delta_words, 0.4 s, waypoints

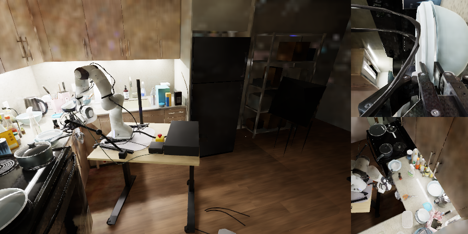R -994 696 1337, -49 1 -87, 1 100 1, 16. Camera 792, 0 39 92, 100 0 0

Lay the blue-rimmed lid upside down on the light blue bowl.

R left 3 down 4 away 3 ccw 1 open 32
